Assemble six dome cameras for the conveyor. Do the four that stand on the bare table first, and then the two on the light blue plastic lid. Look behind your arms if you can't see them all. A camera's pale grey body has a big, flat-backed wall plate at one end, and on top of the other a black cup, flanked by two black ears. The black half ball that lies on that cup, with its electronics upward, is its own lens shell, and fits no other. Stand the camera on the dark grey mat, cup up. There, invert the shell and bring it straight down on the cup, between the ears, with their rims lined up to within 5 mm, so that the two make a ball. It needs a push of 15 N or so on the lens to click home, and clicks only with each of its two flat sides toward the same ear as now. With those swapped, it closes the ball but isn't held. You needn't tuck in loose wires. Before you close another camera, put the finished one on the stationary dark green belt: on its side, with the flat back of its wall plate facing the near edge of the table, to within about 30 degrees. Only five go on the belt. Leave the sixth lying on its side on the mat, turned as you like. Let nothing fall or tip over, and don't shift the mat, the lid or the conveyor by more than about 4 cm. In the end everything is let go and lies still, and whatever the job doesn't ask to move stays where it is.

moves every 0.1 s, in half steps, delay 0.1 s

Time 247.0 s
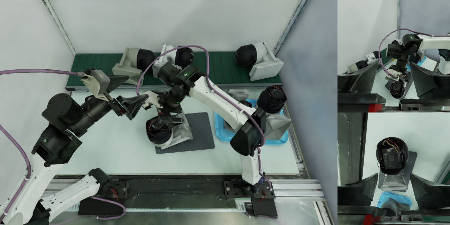C559 R497687354451586485473501596085 L479620346573487567567503426086

L498460508501500469500
L498460508501500469500
L498460506502500473500
L500464508502500478500
L502468507503502482500
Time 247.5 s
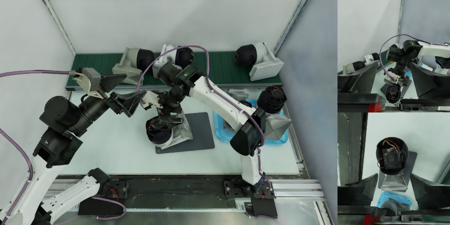C559 R497687354451586485473501596085 L478617347570480568569493428086

L504472507504502487500
L505476506505502489500
L507476504505502491500
L507480504504502493500
L507486504
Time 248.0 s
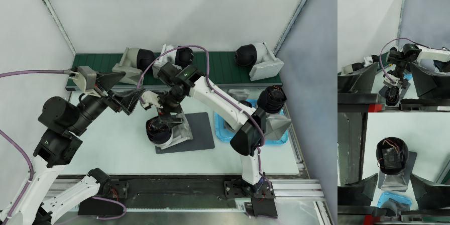C559 R497687354451586485473501596085 L477615347569476569568490428086

L505492504
L505498504
hold
L501498496
L499496496
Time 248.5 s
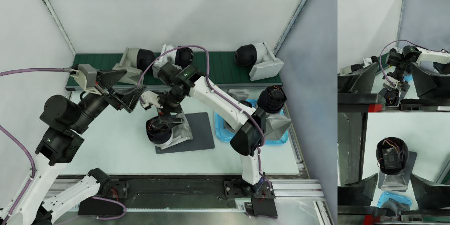C559 R497687354451586485473501596085 L478614348569475568568489428086

L497496497
L497496497
L497496497
L499496496
L497496497
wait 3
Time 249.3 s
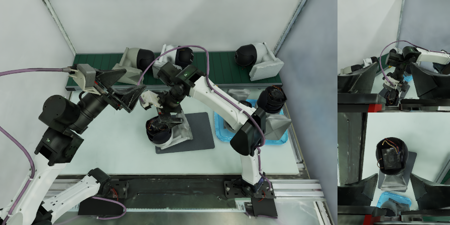C559 R497687354451586486473501596085 L478613348568474568568489427086

hold
hold
hold
hold
hold
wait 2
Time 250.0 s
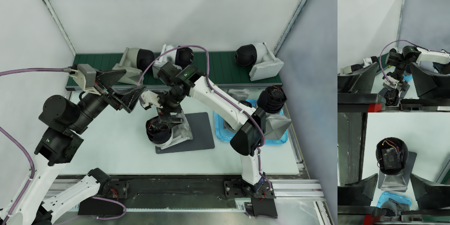C559 R497687354451586486473501596085 L478614348569475568568489428086

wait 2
R497506497500494500500
R492512498500490500500
R487518496501484502500
R485524495499480502500
R485524495500484500500
R490524497498488499500
R493518496499492498500
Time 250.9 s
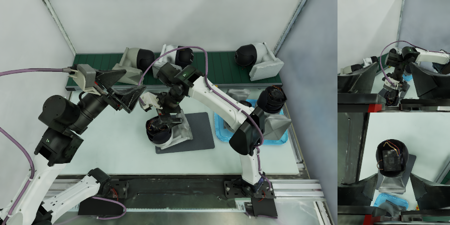C559 R496688354450585483467499594085 L478614348569475568568489428086

R495512496
R493518494497494497500
R492522493497496497500
R488526492495496494500
R488526492495494494500
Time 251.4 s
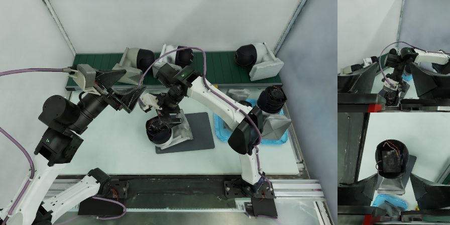C559 R495689355451585482465500594085 L478614348569475568568489428086

R484526489495494494500
R484522489497494495500
R487510488
R489502488
R492500491
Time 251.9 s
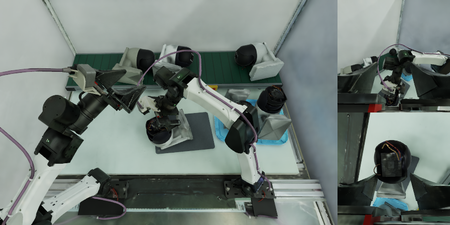C559 R494693354453586479464503593085 L478614348569475568568489428086

R492500493
R492500493
R493500494
R493500494
R494500498
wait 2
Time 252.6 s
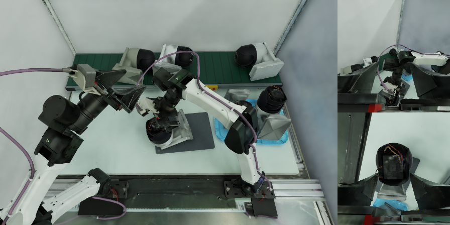C559 R493694353454586478462503593085 L478614348569475568568489428086

R501496502
R504496501
R504498501
R504498501
R504498501
R504498501
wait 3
R502498501500500500460
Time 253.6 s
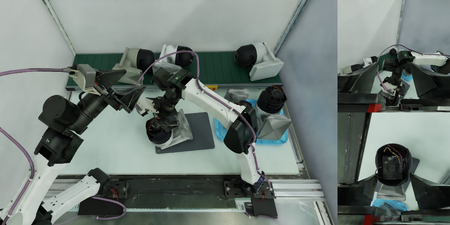C559 R493694353454586478462503592085 L478614348569475568568489428086

R502498501500500500460
R502498501500500500460
R501498502500502500460
R501498502500502500460
R499498502500502500460
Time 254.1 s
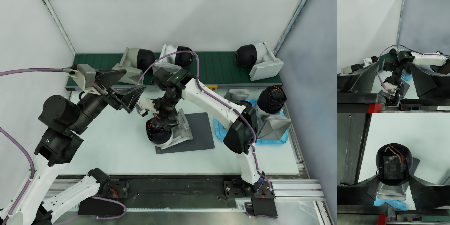C559 R493694353454586478462503592073 L478614348569475568568489428086

R503470497501502502490
R506442493
R509416490503502505490
R511406484501504504490
R510424486491512510490
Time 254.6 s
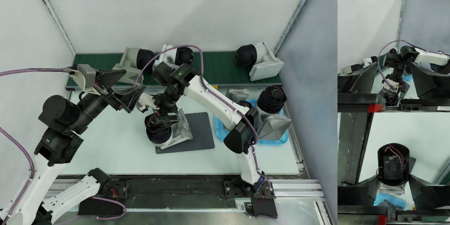C559 R493683353451585481462498592073 L478614348569475568568489428086

R510444488478520512490
R506468493465526519490
R499468498460532528490
R489464501460534536490
R482454499460534542490
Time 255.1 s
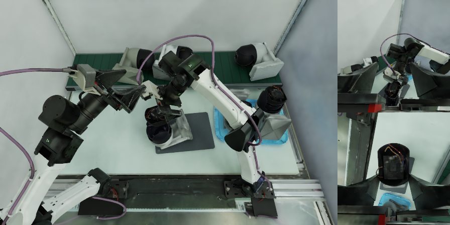C559 R495675354443579480474505596073 L478614348569475568568489428086

R474436496464534550490
R471424500467534553490
R473424500469532553490
R472422502469532553490
R477422501467530553490 L509522492491508487500
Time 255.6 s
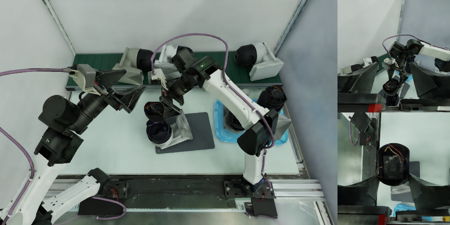C559 R495671355424563482495522597073 L478614348569475568568489428086

R481418501467530553490 L518542482482516476500
R488412498467530555490 L525564474473522465500
R493406494469528555490 L532570470467526457500
R501398490469526553490 L538564465464530452500
R506392487469526553490 L536556465466528448500
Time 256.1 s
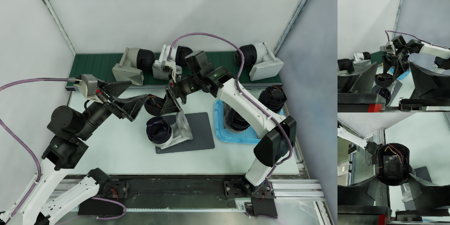C559 R495664356409541491510543590073 L480624345571474566560473425086

R512392481467524553490 L531550467464526447500
R520396475466522550490 L528548469464524445500
R527402460466518550490 L525548472464524445500
R533408447464516550490 L523550471464522445500
R535430431468510545490 L520540477467520450500
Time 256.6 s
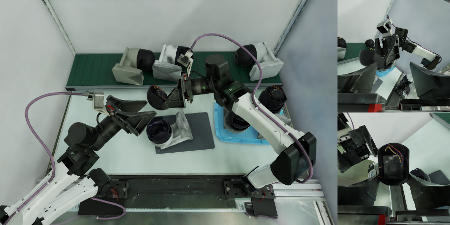C559 R498652352402518502513565575073 L487638338574468559536445425086

R534444429474504538490 L513526479471516456500
R527454437480502534490 L507512485478512462500
R522466448486500527490 L503508489483508468500
R517476457489500522490 L503508490485506473500
R512480474495500517490 L509508497486506477500
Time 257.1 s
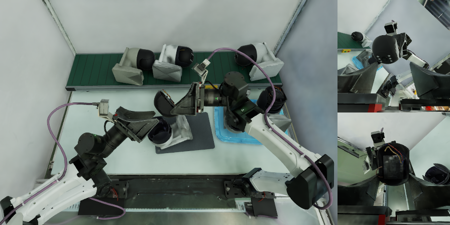C559 R504646341400502505504579562073 L490644334573462557518430431086

R507482485500500513490 L514508502487506480500
R502484492503500511490 L517510507487506481500
R502490494504500507490 L522518509486506485500
R502492494504500507490 L522520509485506487500
R502494494504500507490 L519514506487506488500
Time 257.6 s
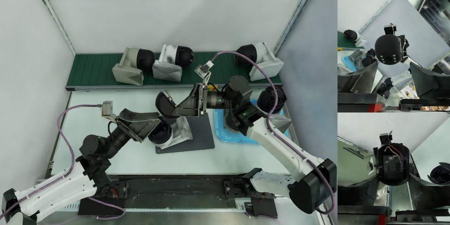C559 R505645339400498505501581559073 L493644334571458556508425434086

R502494494505500506490 L515514505489506488500
R502492494507500506490 L510514503490504491500
R501490496505500504490 L508514502492504493500
R501494498 L504514501493502496500
L504514501492502498500
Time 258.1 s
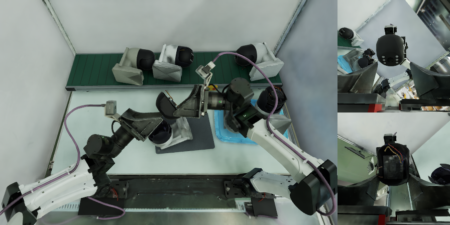C559 R506644338400495504499580561073 L495644335570456556503424436086

L506518502492502500500
L506520502492502500500
L506518502494502500500
L505516504
L501506502
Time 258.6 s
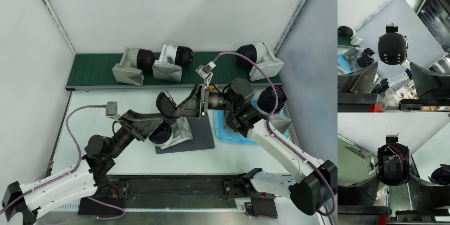C559 R506644338400495504498579561073 L495646335570457557502422438086

hold
L498496499
L498496499
hold
hold
hold
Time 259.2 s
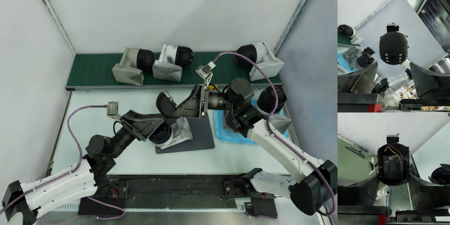C559 R506644338400495504499580561073 L496646335570457557502421438086

hold
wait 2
L499500502
L498498506503502497500
L498498508504502495500
L500502508504506495500
